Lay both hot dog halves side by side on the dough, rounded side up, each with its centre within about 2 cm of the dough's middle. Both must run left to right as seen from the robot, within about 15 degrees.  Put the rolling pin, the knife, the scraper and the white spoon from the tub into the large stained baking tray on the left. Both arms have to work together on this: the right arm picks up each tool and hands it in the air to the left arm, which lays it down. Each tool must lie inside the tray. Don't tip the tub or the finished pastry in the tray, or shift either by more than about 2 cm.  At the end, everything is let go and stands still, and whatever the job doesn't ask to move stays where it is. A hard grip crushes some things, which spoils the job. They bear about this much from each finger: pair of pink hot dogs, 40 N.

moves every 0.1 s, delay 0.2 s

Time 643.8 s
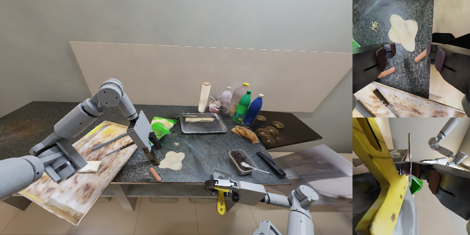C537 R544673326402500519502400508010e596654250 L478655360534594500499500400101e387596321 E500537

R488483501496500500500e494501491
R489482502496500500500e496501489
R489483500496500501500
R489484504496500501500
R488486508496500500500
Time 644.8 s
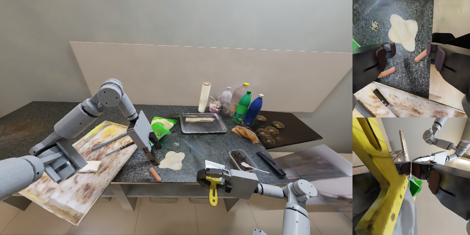C537 R533660333402501520504402521010e590653247 L478655360534594500499500400101e387596321 E500537

R491500519e507501502
R491500519499501500500e510501500
R492503517
R492503517499501499500
R492501519
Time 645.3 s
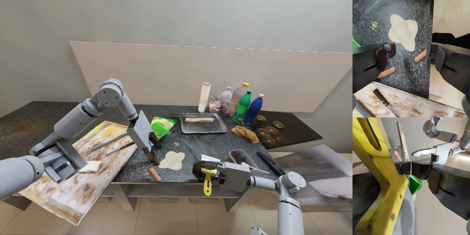C537 R528660343402501522504403524010e592653250 L478655360534594500499500400101e387596321 E500537

R491501519499501500500e507500504
R491501519499502500500e509500502
R492502518
R492502518499501499500
R493501516
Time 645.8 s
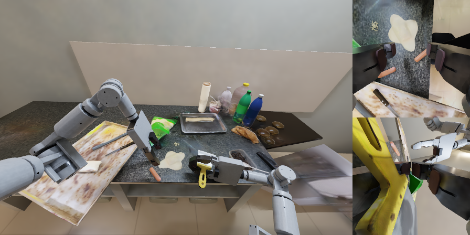C537 R523661353403503524504403525010e593652254 L478655360534594500499500400101e387596321 E500537

R494500513e509500503
R497500507e509501500
R500502501
hold
hold
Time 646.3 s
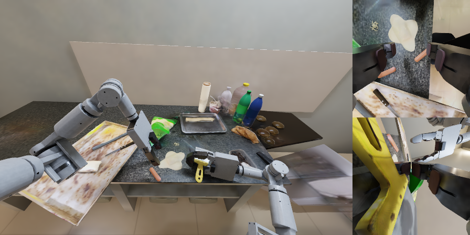C537 R521660359403503525503403525010e594652256 L478655360534594500499500400101e387596321 E500537

hold
R498501501498502500500
R497501503496503501500
R493501505492506503500
R490502507489509503500e491504473
R488502506488509504500e492504469
R488503505488508504500
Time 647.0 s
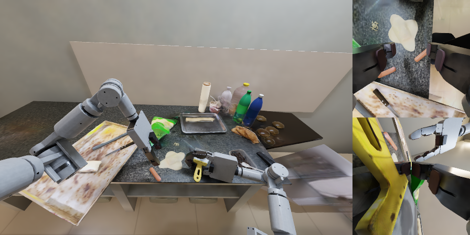C537 R519661361406504534509407536010e591652251 L478655360534594500499500400101e387596321 E500537

R491502504491506502500
R493500503495504501500e503502483
R497500502498502501500e509502489
R500503498
hold
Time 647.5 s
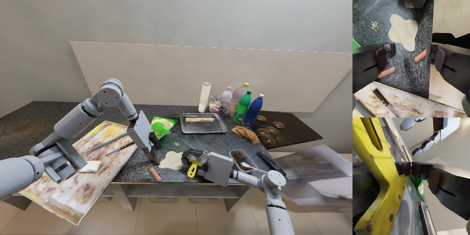C537 R515661364410505542517413547010e588653241 L478655360534594500499500400101e387596321 E500537

hold
hold
hold
hold
R495500500 L495501500 B500495500
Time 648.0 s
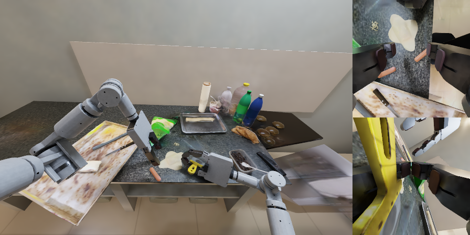C537 R515662364410505542517413547010e588653240 L478655360534594500499500400101e387597320 E500537

R490500500 L490501500 B500490500
R488500500 L488500501 B500485500
R487500499 L488500500 B500482500
R487500499 L488500500 B500480500
R487500499 L487501500 B500480500
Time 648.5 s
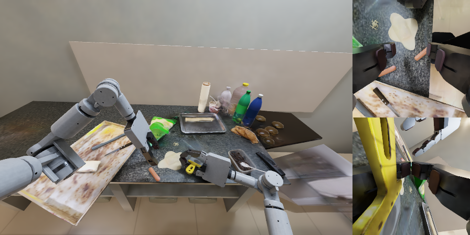C537 R516663364409505542517413547010e592655241 L479656361534594500500500400101e389599320 E500537

R488500500 L487501500 B500480500
R488500500 L488501500 B500480500
R487500500 L488500500 B500480500
R487500499 L488500501 B500480500
R487500499 L488501501 B500480500
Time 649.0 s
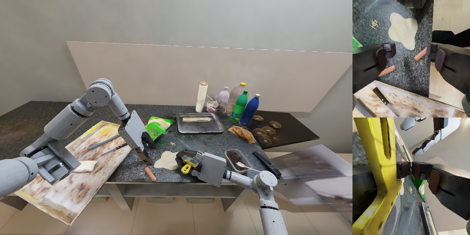C537 R506661365409505542517413547010e584652240 L469655361534594500499500400101e380597319 E500537

R488500500 L488501500 B500480500
R488499500 L488500500 B501480500
R488500500 L487500500 B501480500
R487500499 L487501500 B501480500
R487500499 L488501500 B501480500
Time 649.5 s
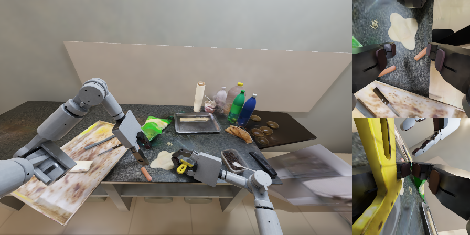C537 R501663365410505542517413547010e581653239 L464656362534594500499500400101e377600319 E500537

R487500499 L488500500 B501480500
R487500500 L488500500 B501480500
R488500500 L488501500 B501480500
R488500500 L488501500 B501480500
R487500500 L487501500 B501480500
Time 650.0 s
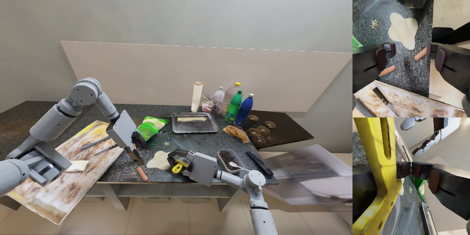C537 R493658364409505542517413547010e577647238 L456652360534594500500500400101e371595315 E500537

R487500499 L488500500 B501480500
R488500499 L488500500 B501481500
R488500499 L488500501 B501481500
R487500500 L487501501 B501480500
R492500500 L493501500 B501485500
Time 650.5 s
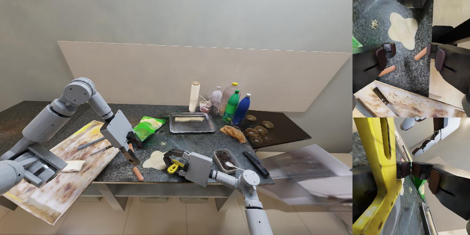C537 R490657360409505542517413547010e577645234 L453650357534594500500500400101e370594310 E500537

R498500499 L498500500 B500490500
B500494500
hold
hold
hold
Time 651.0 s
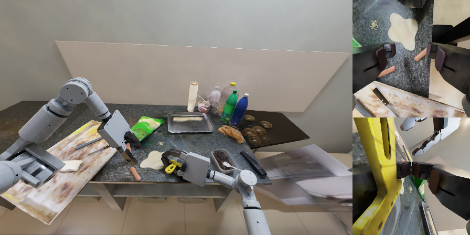C536 R487657361409505542517413547010e575645234 L449651358534594500499500400101e367594311 E500537

hold
R501499502498501501500
R502498504495502503500
R505495507491503505500e515505498
R507493509489503507500e519506498
R508495509489503507500
R507495510489503507500
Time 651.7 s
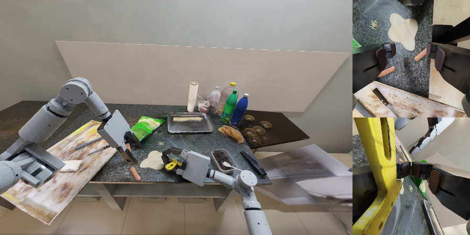C536 R488655364411504545525421556010e578646233 L449651358534594500499500400101e367594311 E500537

R507493510489503506500e514504499
R507493511489504506500e519505498
R507494509490503505500
R506493508490503505500
R505492507493502504500e516503501
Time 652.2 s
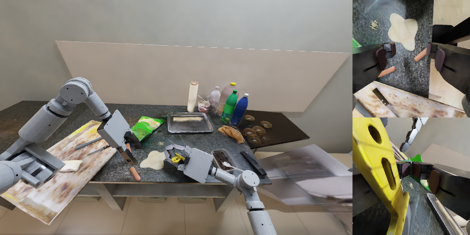C536 R492652369413503550538439569010e584647233 L449651358534594500499500400101e367594311 E500537

R503493505494501504500e524505503
R504496503495500503500
R503494503495500503500
R502494504495500503500e519503505
R502494503496500502500e525503505
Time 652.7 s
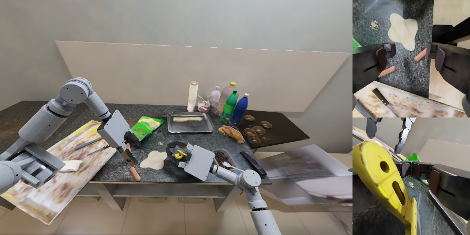C536 R494648372414503551544451575010e590648234 L449651358534594500499500400101e367594311 E500537

hold
hold
hold
hold
R499501499503500498500
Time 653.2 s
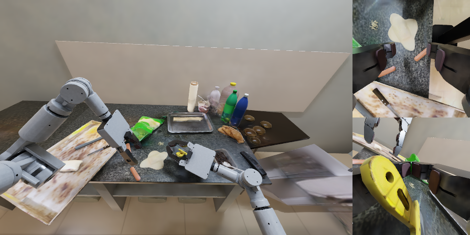C536 R494646372414503551544454577010e595649235 L449651358534594500499500400101e367594311 E500537

R498503498506500496500
R496507494511499492500e516501497
R494510491515499489500e520501495
R494513490516499488500
R494512490516499488500
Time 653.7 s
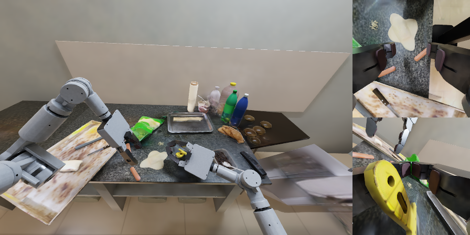C536 R493648371414505551538438568010e598649234 L449651358534594500499500400101e367594311 E500537

R494512491514498488500
R494513491512498488500e513500498
R494514492512498488500e514500497
R494515491512498488500
R495512493510499490500
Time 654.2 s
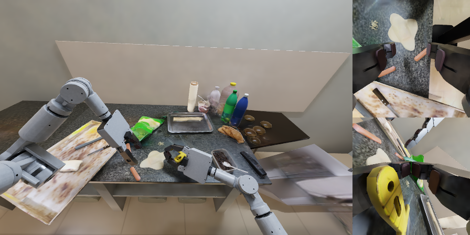C536 R490654367414510551519415550010e603649231 L449651358534594500499500400101e367594311 E500537

R496510494508499492500
R496510495506498494500e507500499
R497510495505498494500e508500501
R497510495505499494500
R497509495505499495500
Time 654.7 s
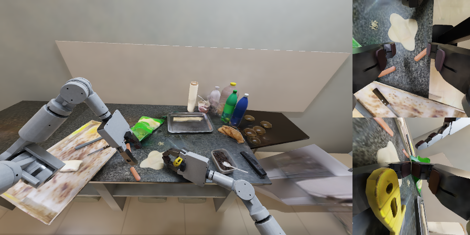C536 R488661364415516550505407537010e605649230 L449651358534594500499500400101e367594311 E500537

R497509496505499495500
R498508497504499495500
R498505498502499498500
hold
hold
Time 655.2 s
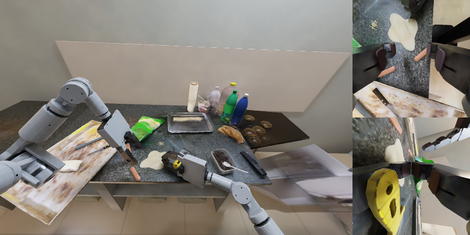C536 R487663362416518551497405530010e606649229 L449651358534594500499500400101e367594311 E500537

hold
hold
R500500500501500499500 L504497500500498500500
R500501499502500498500 L508494501500496500500
R500501499504499497500 L518486502499492501500
R500501499507498496500 L527478503499488502500
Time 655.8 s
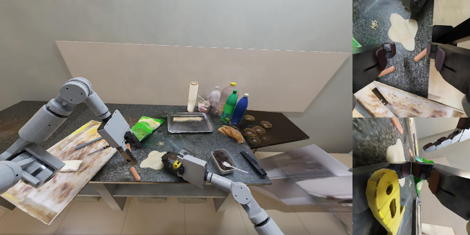C536 R487664362416519551496404528010e607649229 L450650358534594501502500400101e369593312 E500537

R500501500508498495500 L537472504500485503500
R500501500507498495500 L541470504499482503500
R500501499505499496500 L546474504499481503500
R500501499504500497500 L549478505499481503500
L552486505499482503500
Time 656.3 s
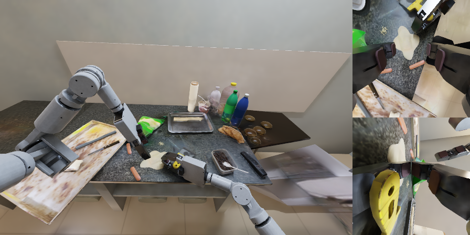C536 R487665362416519550488402518010e609649230 L469637360528596508534498406101e387585319 E500537

L553493506499482503500e561488504
L553499506499482503500e562489499
L555501504499483502500
L552503505499482503500
L551505506499481503500
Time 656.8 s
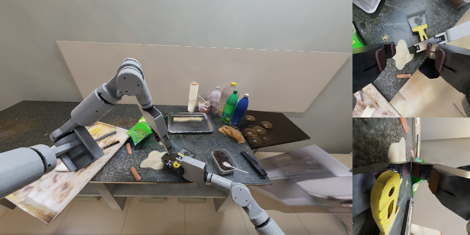C536 R487664362416519551487402516010e609649229 L495634364519597514565498424101e415576322 E500537

L541512505499486503500
L531518504499490502500
L520525504499495501500
L510528507
L506530506
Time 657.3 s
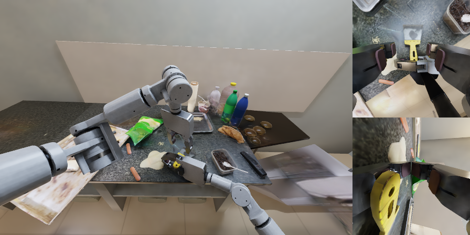C536 R487664362416519551487402515010e609649229 L516641367512598516581500441101e434569318 E500537

L503531504
L503532503
L503532503
L502524503
L501517502
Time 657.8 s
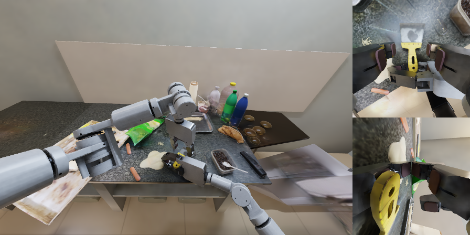C536 R487664362416519551487402515010e609649229 L518657369512598515581500441101e435572317 E500537

L501508501
L500503500
hold
hold
hold
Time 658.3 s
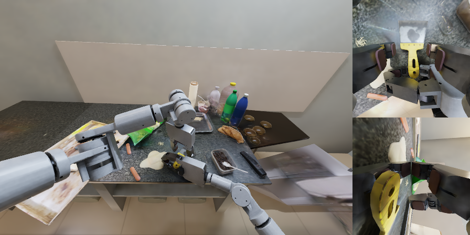C536 R487664362416519551487402515010e609649229 L518661370511598515581500441101e435575317 E500537

L501504500
L502509501
L503511501
L503512502
L502511502
L500509502
L501509501
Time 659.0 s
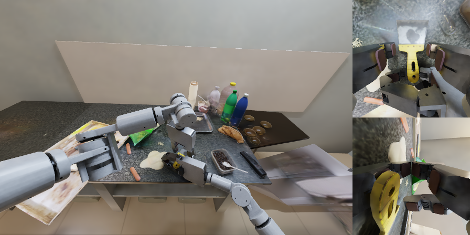C536 R487664362416519551487402515010e609649229 L519666371511598516581500441101e435575317 E500537

L501509501
L500509501
L500509501
L501509501
L501508501
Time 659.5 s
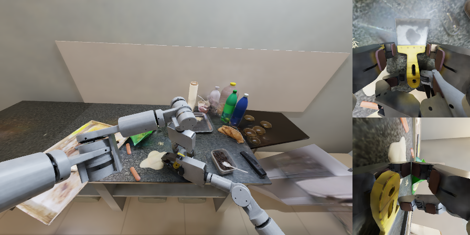C536 R487664362416519551487402515010e609649229 L520670371511598515581500441101e436576316 E500537

L500504501
hold
hold
hold
L500500500500500500476
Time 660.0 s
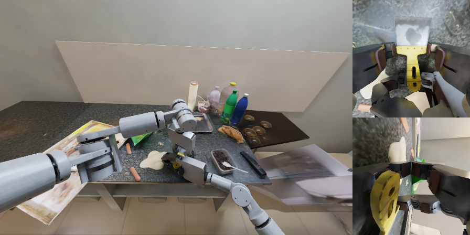C536 R487665362416519551487402515010e609649229 L520672372511598516581500441101e436576316 E500537

L500500500500500500476
hold
L500500500500500500508
L500501500500500500508
L500501500500500500508
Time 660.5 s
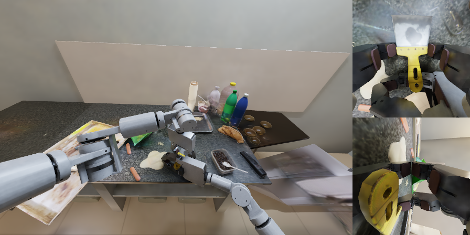C536 R487664362416519551487402515010e609649229 L520672372511598516581500441079e436575316 E500537

L500500499500500500508
L500500500500500500508
L500500500500500500508
L500500500500500500508
L500501500500500500508
L500500500500500500508
R500497500 L500496500500500500508
R500494500 L500492500500500500508
R500491501 L500489500500500500508
R500490501 L500487500500500500508
R500490500 L500485501501500500508
R500490500 L500485501501500500508
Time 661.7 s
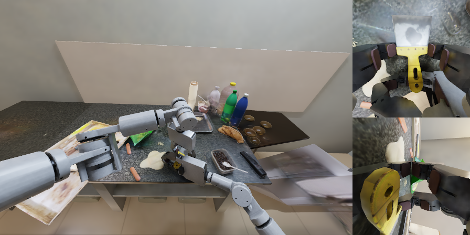C536 R487662362416520551486402515010e608649229 L520669371511598515580500440079e436573317 E500537

R500491500 L500488500500500500508
R500491500 L500490501500500500508
R500495500 L501494501500500500508
L500498500500500500508
L499500500500500500508
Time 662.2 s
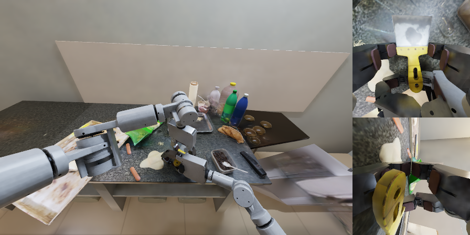C536 R486657362416519551486402515010e607649229 L520663371511598516580500440079e436570317 E500537

L501500500500500500508
L500500500500500500508
L500500500500500500508
L500500500500500500508
L500500500500500500508
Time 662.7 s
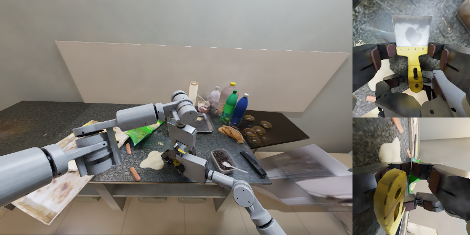C536 R487657362416519551486402515010e607649229 L520663371511598516580500440079e435569317 E500537

L500500500500500500508
R499500498500499501500 L500501500500500500508
R497500495 L500501500500500500508
R494501489501499502500 L500500500500500500508
R490500485502498503500 L500500500500500500508
R489501481501497503500 L500501500500500500508
R489501481501497504500 L500500500500500500508
R492501481502497504500 L500500500500500500508
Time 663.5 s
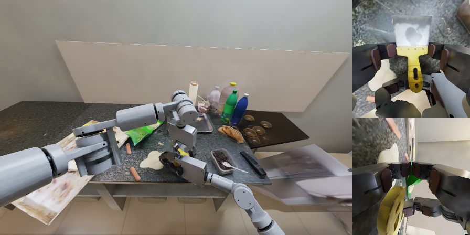C536 R483656356414514548491401513010e609649227 L520663371511598516580500440079e435569317 E500537

R496502482501497503500e505499491 L500500500500500500508
R508502484501496502500e512499497 L500500500500500500508
R518502486501495502500 L500500500500500500508
R526503486501493502500 L500500500500500500508
R530503485500492502500 L500501500500500500508
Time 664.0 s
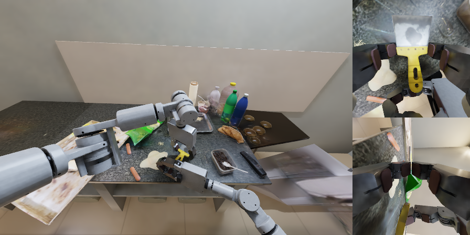C536 R483656346410508542496401509010e616648225 L520663371511598516580500440079e435569318 E500537

R533502487500492501500 L495500499500499500508
R533500488501492501500 L489498497500499500508
R536498493501494499500 L476496493499499500508e483528502
R539496497500495497500 L466496489499498500508e478538501
R539494498499495497500 L464496485498498500508
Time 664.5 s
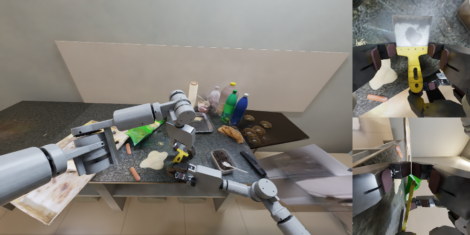C536 R499656338404506528496400508010e629646230 L515661370510598516581501441079e431571318 E500537

R539495499499495497500e522492512 L458495486499499501509
R500500500500500500500 L500500500500500500508 B500500500
R500500500500500500500 L500500500500500500508
R501496483497495501500 L490495489499500501508
R513501503 L488499497500500501506
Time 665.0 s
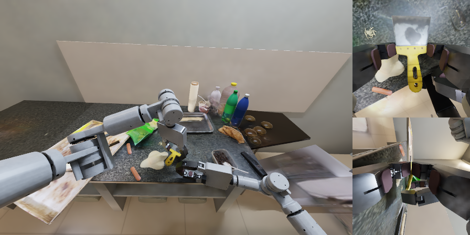C536 R503654333402506521495401509010e635644232 L510659366511598515582500442077e425579319 E500537

L500500500500500500506
L501500500500500500506
L500500500500500500506
L500500500500500500507
L500500500500500500507
L495500499500500500506
L489500498500500500506
L480499496500499500507e491520497
